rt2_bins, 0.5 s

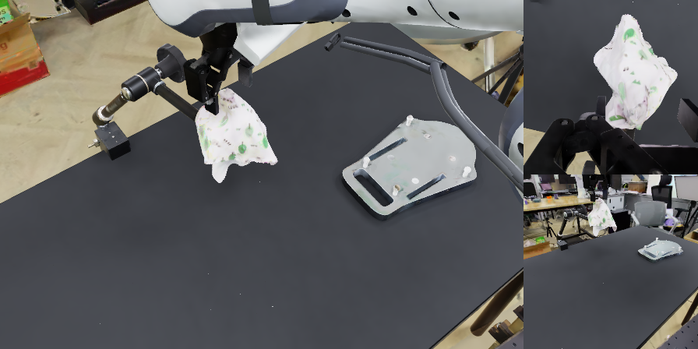R 611 35 303, -1 0 -100, -36 93 1, 67. Camera 88 295 883, 51 -31 -80, -52 -86 0

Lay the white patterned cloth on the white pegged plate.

0 128 128 129 127 127 128 255
